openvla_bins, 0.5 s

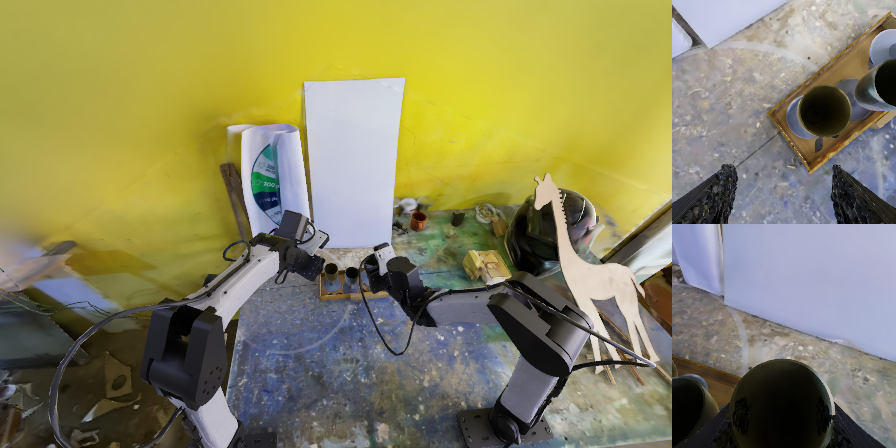R 110 124 840, -38 -31 87, 90 -32 28, 39. L -68 121 796, 30 29 91, 83 40 -40, 56. Camera 810, -2 -68 -73

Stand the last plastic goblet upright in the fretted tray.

127 135 136 128 128 128 89 128 128 128 128 128 128 151
